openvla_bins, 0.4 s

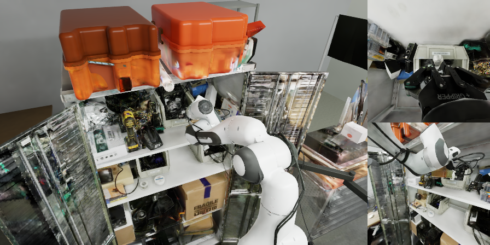R 12 -36 1396, -25 10 96, -95 18 -27, 26. Camera 868, 0 -83 -56

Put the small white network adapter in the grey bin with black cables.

116 119 150 130 127 129 0
